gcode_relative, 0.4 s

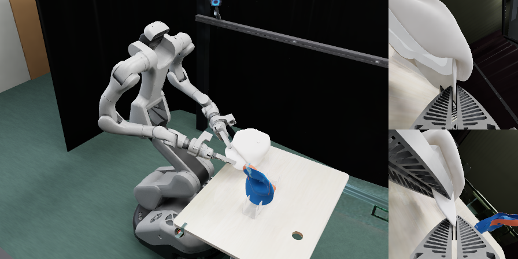R 347 -47 123, 91 31 -27, 41 -61 68, 7. L 298 1 169, 76 -64 -8, -27 -43 86, 8. Base. Camera 1011 -1356 1321, -47 68 -56, 82 57 0

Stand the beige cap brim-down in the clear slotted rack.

T1 G91 G1 X0.2 Y0.2 Z1.6 A-0.4 B-0.4 C-0.1 S28.1
T2 G91 G1 X-0.1 Y-0.7 Z-0.7 A0.0 B0.1 C-0.2 S0.0
